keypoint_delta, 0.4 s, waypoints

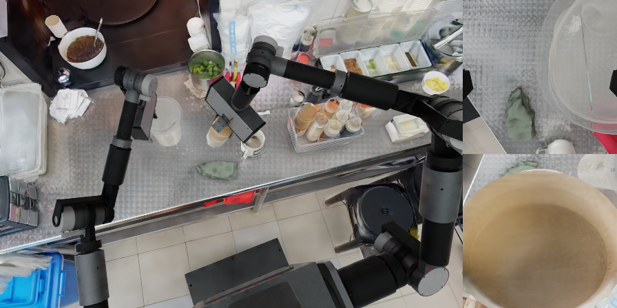R -22 785 381, -23 97 10, -67 -24 70, 61. L -262 921 443, 0 100 1, 10 -1 100, 82. Base. Camera 1157, 0 93 36, 100 0 0

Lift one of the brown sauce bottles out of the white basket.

R497499499474491528529510471 L500500500501499500500499500 B500500501
